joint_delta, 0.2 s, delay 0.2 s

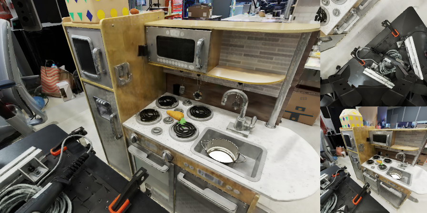R joints -203 -117 117 -88 -90 17, 322 9 492, -3 2 -100, -64 -77 0, 85. Camera 212 -320 516, 63 56 -54, 64 -77 -4

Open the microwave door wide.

R502532496443513482500
